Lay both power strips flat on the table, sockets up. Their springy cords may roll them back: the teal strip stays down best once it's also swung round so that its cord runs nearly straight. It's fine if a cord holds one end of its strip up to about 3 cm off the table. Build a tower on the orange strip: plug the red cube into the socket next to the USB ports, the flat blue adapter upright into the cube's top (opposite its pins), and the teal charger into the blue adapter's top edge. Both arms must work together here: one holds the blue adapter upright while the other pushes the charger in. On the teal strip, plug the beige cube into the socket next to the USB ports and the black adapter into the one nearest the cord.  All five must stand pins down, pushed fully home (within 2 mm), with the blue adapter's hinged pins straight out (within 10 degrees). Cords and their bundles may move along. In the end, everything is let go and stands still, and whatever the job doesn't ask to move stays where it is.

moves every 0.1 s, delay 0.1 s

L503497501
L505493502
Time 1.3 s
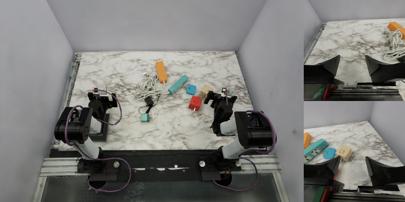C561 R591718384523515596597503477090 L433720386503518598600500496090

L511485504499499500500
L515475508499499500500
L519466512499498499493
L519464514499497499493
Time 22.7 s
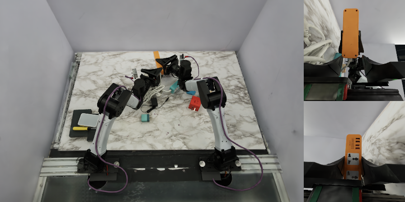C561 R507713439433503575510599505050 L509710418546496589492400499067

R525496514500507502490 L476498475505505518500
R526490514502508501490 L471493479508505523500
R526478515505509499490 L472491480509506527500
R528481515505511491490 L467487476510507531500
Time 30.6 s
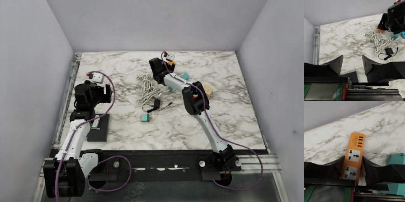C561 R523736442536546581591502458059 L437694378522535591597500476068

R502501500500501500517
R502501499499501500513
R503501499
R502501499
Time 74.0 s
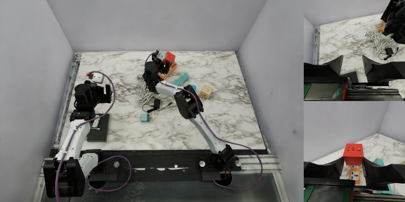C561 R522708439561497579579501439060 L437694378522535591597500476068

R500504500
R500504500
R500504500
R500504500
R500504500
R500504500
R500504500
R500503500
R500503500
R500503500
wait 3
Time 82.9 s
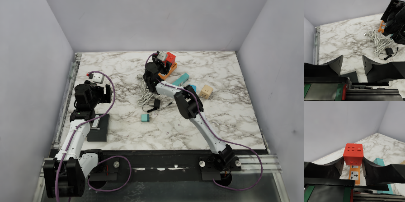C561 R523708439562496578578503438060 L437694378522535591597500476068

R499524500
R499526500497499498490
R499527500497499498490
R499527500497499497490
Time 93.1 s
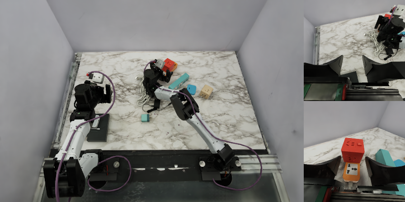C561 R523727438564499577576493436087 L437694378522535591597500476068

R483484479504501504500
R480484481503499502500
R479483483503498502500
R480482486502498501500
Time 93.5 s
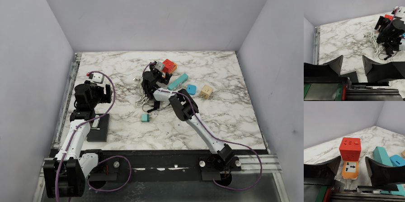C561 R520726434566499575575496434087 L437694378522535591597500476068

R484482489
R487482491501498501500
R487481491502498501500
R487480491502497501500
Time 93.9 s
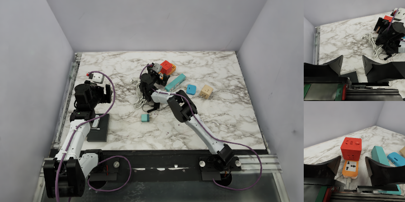C561 R518726431565499576575496435087 L437694378522535591597500476068

R485479492502497501500
R486479493502497501500
R488480495502498501500
R491480496502498502500
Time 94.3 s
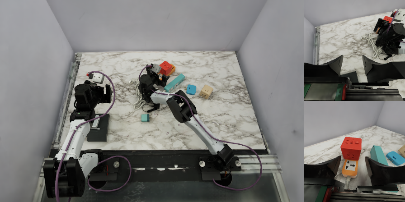C561 R516726430565499576576495435087 L437694378522535591597500476068

R492480497503498502500
R493480498503498502500
R492480499503498502500
R493480499503499502500
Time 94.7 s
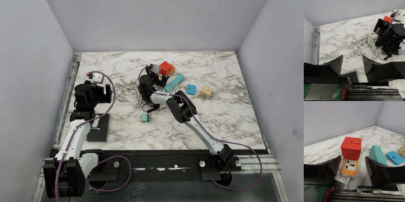C561 R516726429565499576576495435087 L437694378522535591597500476068

R494481500503499502500
R497482501503499502500
R500484503503500503500
R505489505502501502500
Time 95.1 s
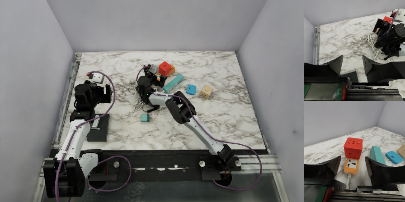C561 R512722427562498578578496438087 L437694378522535591597500476068

R505495505
R506502505
R506505505
R506505504
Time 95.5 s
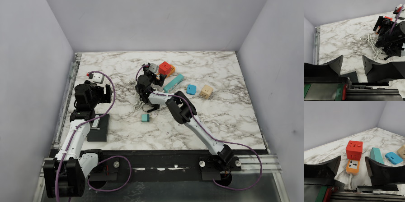C561 R512720427563498578578498437087 L437694378522535591597500476068

R504505504
R501505502
R499505500
R498507499
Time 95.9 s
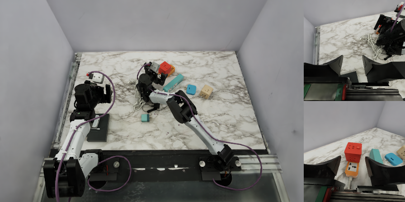C561 R514719429564498577577499436087 L437694378522535591597500476068

R498508499
R498507499
R498507499
R498507499
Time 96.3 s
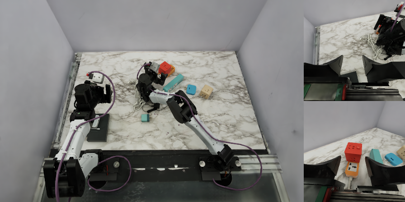C561 R514719429564498577577498436087 L437694378522535591597500476068

R498506499
R499506499
R499506499
R499505499
R499504499
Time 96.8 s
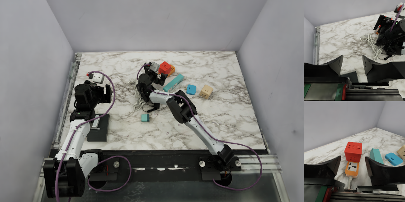C561 R514720429564498577577498436087 L437694378522535591597500476068

R499502499
hold
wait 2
R500497499498497498500
R501493498496495496500
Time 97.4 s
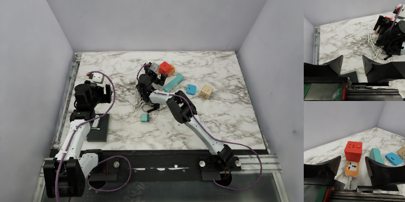C561 R514721429563498578577497437087 L437694378522535591597500476068

R503485497492490491492
R502466497491487489492
R501447498492484490488
R500442499492483490493
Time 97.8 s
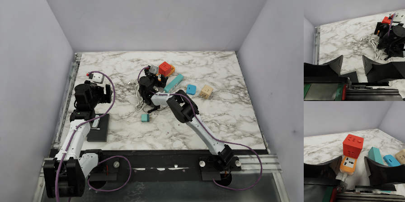C561 R515723426554501584583480447078 L437694378522535591597500477068

R502447499490483488490
R504454498488483486494
R506461498487483484491
R509465498487483483495
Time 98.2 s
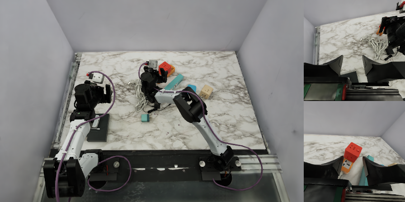C561 R513713425538506592588466466068 L437694378522535591597500477068

R511467499487483483494
R512468498488483483500
R511469497488483483495
R511469497488483483500
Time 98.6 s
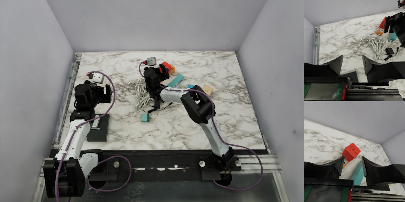C561 R514710424522515596585449489061 L437694378522535591597500477068

R511471496489483483500
R511473496489483483500
R512475495489483483500
R512476495489483483500
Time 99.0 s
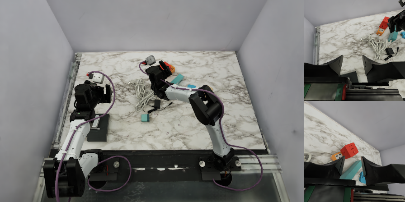C561 R515707423508526596576436511059 L437694378522535591597500477068

R512477495489483483500
R513478494489483483500
R513479494489483483500
R512479494489483483500
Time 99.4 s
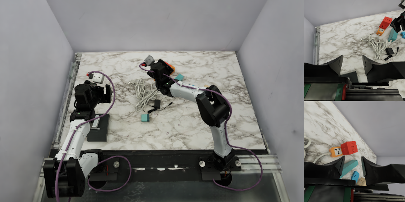C561 R516706421496540592562429534059 L437694378522535591597500477068

R512477495490482483500
R510474496491482484500
R509469498492482485500
R509466499493482486500
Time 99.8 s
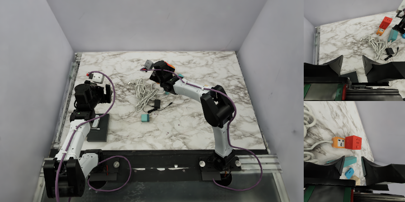C561 R518710417489556582541428555059 L437694378522535591597500477068

R509466499493482486500
R510468498493481485500
R511470498493481485500
R511473497492481485500
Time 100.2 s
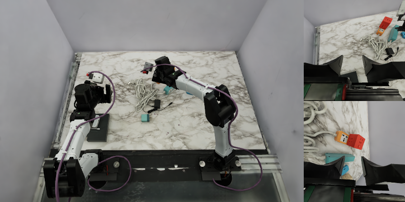C561 R519708416483568572521431570059 L437694378522535591597500477068

R512478497492481485500
R512482497491481484500
R512490496490481483500
R511497495489481482500
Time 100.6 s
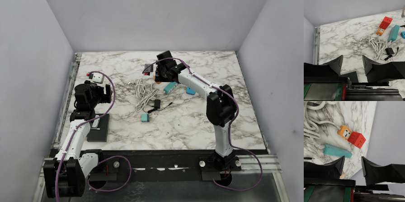C561 R521704415481577561499437578059 L437694378522535591597500477068

R512505495487481481500
R513510494486480481500
R514510494486480481500
R515510493487480481500
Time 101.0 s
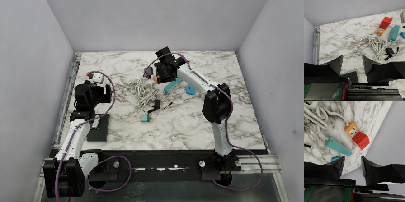C561 R521707413484587547476450583059 L437694378522535591597500477068

R515511493487480481500
R515514492487480482500
R515517493486480482500
R515517493487481483500
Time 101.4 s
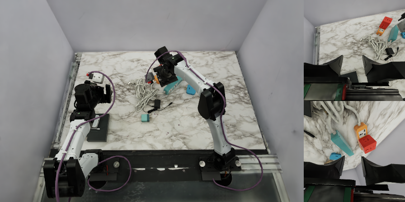C561 R523712411491594533455467583059 L437694378522535591597500477068

R514511495490485486500
R514508495491487488500
R513504496493488489500
R512502499494489490500
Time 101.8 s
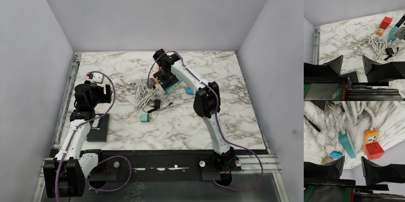C561 R524717409498598522442481579059 L437694378522535591597500477068

R512504499495490490500
R512502499496492492500
R512502499496492492500
R511501500496492492500
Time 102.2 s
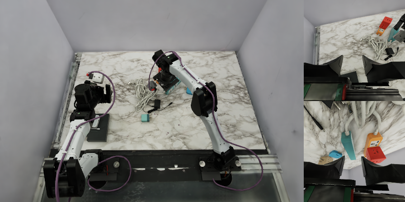C561 R525720408501599516435488575059 L437694378522535591597500477068

R510500501497493492500
R510499501498494493500
R511497500499496494500
R510494501500497495500
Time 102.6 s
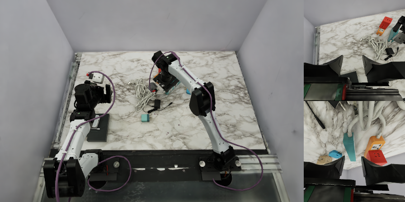C561 R525722408504599513432493573059 L437694378522535591597500477068

R509493503501498496500
R509493503501498496500
R509493504501498496500
R508494503501498497500
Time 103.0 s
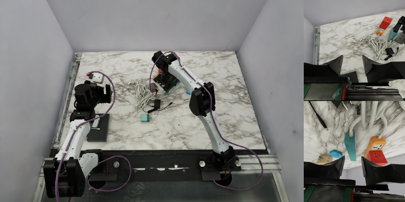C561 R526721408505599513431494572059 L437694378522535591597500477068

R507497502
R506500501
R504500500
R502500499
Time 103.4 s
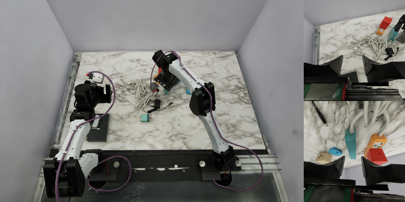C561 R527720409507599514430495571059 L437694378522535591597500477068

hold
hold
hold
hold
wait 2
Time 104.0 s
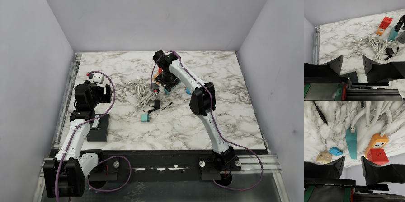C561 R528721408507599514430496571059 L437694378522535591597500477068

R499498500
R499498500
R503506502499498499500
R507512503498496498500
R507512504498495498500
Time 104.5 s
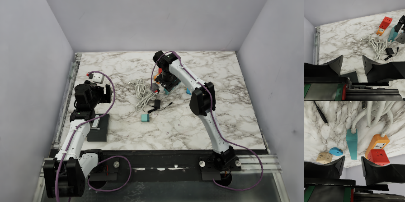C561 R528722408508599512429497570059 L437694378522535591597500477068

R506515506499496499500
R503514508
R501515508
R499510508
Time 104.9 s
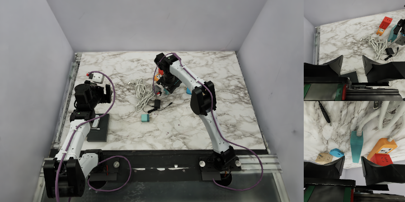C561 R531728407511599508427502568059 L437694378522535591597500477068

R498505510503499502500
R498504510503499502500
R499506509503500502500
R499509508
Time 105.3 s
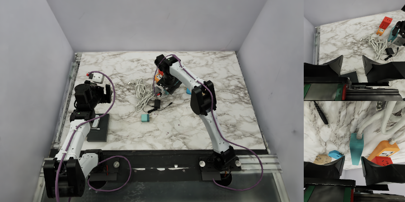C561 R531729408510599509427501568059 L437694378522535591597500477068

R499510507
R498506508
R498504507
R499502507502499501460
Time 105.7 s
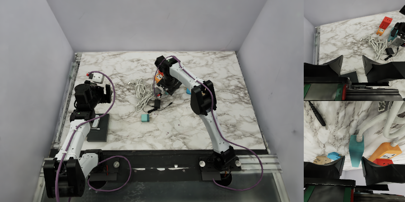C561 R531731408510599510427501568059 L437694378522535591597500477068

R499502506501499501460
R499502505501499501460
R500502504501500501470
R500501504501500500470
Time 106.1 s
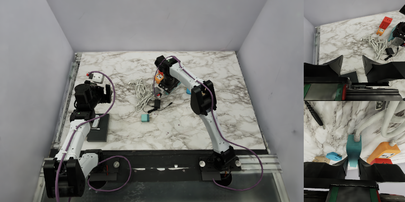C561 R530731409509599510426500568031 L437694378522535591597500477068

R501502504501500500470
R501502503
R501502503
R500502502
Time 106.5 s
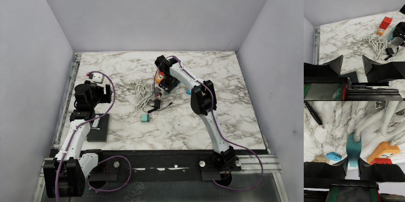C561 R530731409509599511426499568031 L437694378522535591597500477068

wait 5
R500495499502500500490
R500489499505499501490
R500477497512500501490
R500464495518501502490
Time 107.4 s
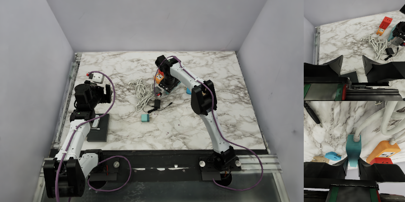C561 R531731410508599514426497568031 L437694378522535591597500477068

R500459489520508501490
R500454487521516501490
R500454488522523502490
R500458485520527502490
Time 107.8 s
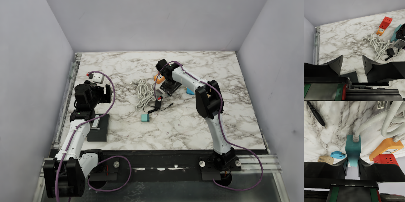C561 R533728404513596523432492573031 L437694378522535591597500477068

R501464482518529503490
R502467480517531503490
R503470476516532503490
R504470474515532503490
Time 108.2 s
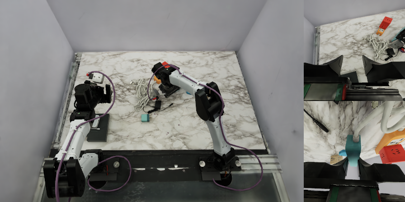C561 R534725399522593529451485586031 L437694378522535591597500477068

R504471472513532503490
R505472471511532503490
R505474472508533504490
R504475474506533505490
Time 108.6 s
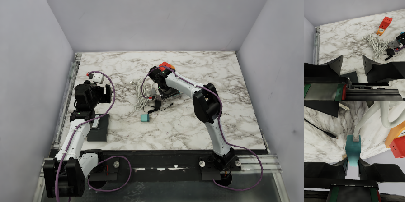C561 R534724392529592527476480595031 L437694378522535591597500477068

R503478476503532506490
R502487474500531506490
R502495471495531507490
R502497471493530508490
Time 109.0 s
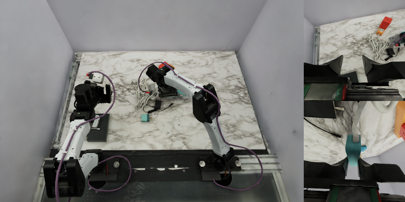C561 R534721387530593520503478597031 L437694378522535591597500477068

R501496472492530509490
R502495474491530511490
R501495475489529511490
R500496475488529512490
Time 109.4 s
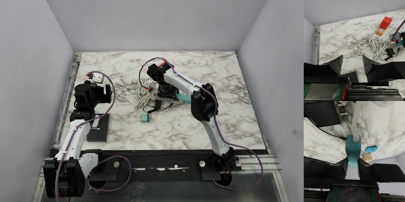C561 R533723382525597506528487595031 L437694378522535591597500477068

R499497475487528512490
R498497475486527513490
R497496476486526514490
R496496477485526514490
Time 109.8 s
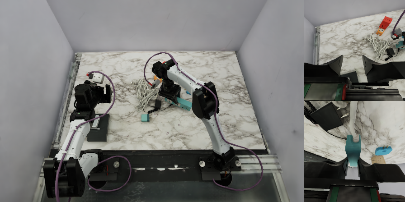C561 R533725378512599491549502587031 L437694378522535591597500477068

R496497477484525515490
R496498475483524515490
R497500474482523516490
R495499477482522517490
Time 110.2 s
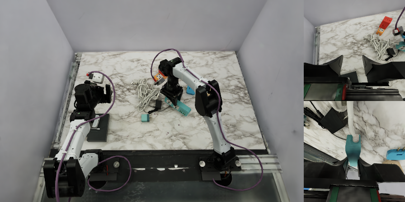C561 R533728374496597476563521574031 L437694378522535591597500477068

R492495481484521519490
R490492484485521520490
R489493485484519522490
R487495485484517523490
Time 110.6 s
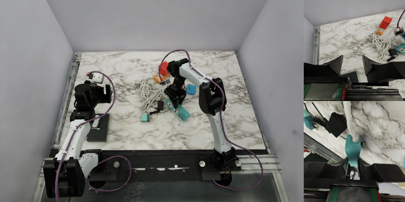C561 R533730370476591465570541558031 L437694378522535591597500477068

R487497487484515524490
R487498488484513525490
R487500490484511526490
R488501491483510527490
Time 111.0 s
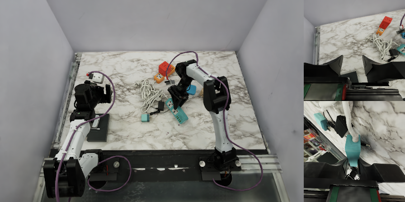C561 R532730369454578458567562542031 L437694378522535591597500477068

R489503491483509527490
R490503491483509528490
R491503491486507524490
R491503491487506520490
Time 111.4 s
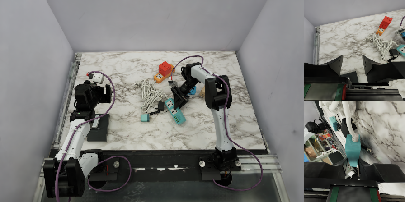C561 R531731368433558454552581526031 L437694378522535591597500477068

R492502491491503513490
R494501492494502508490
R496501493496501504490
R497500494497500503490
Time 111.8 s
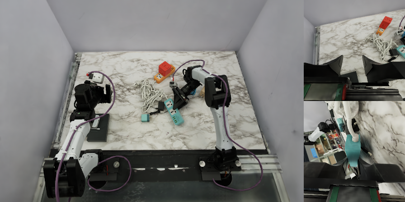C561 R530731368427550453545587522031 L437694378522535591597500477068

R497500494496501502490
R497500494496501502490
R497500494496501501490
R498500495497501501490
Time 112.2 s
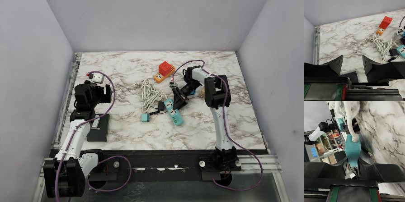C561 R529732367425547453543588520031 L437694378522535591597500477068

R499500496
R500500497
hold
hold
